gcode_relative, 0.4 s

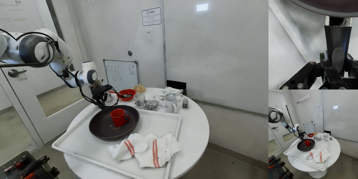R 676 246 51, 2 -2 -100, -94 34 -2, 28. Camera 128 -524 584, 70 56 -43, 56 -81 -15

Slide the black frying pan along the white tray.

G91 G1 X3.7 Y-10.4 Z-0.2 A0.1 B0.0 C0.3 S0.1
